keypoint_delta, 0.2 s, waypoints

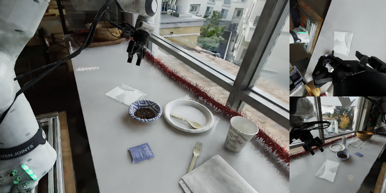R -44 354 802, -24 87 -42, 44 49 75, 88. Camera 498, 2 57 82, 100 -4 0

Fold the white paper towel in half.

R501501502502502505498498498
